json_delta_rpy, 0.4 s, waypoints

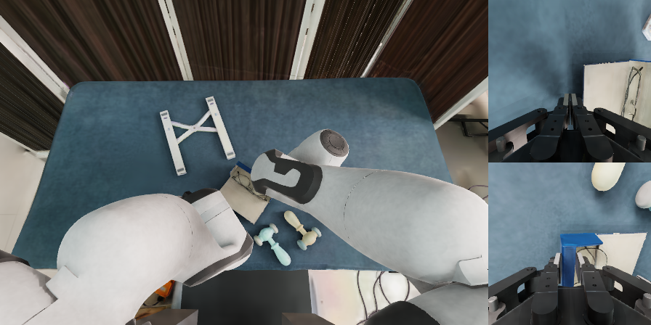R 481 -110 66, 4 28 -96, -84 52 12, 17. L 401 60 26, 42 -27 -87, 72 -49 50, 1. Camera 208 -24 870, 39 1 -92, 2 -100 0

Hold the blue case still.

{"right": {"position": {"x": -7.5, "y": -4.6, "z": 14.7}, "rotation": {"roll": -0.9, "pitch": 0.6, "yaw": -0.3}, "grip": 0.00}, "left": {"position": {"x": -0.7, "y": 0.1, "z": 0.1}, "rotation": {"roll": -0.3, "pitch": -0.1, "yaw": 0.0}, "grip": 0.00}}
